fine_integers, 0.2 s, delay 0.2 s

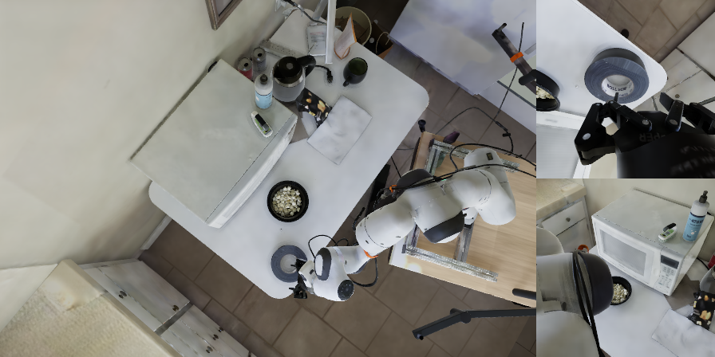R 493 504 83, 45 10 -89, -23 97 -1, 88. Camera 644 405 1620, 5 -17 -99, -95 -32 1
49324,50450,8306,-3141,26450,659,8800

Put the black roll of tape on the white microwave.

49980,51154,8239,-3104,26238,807,8800
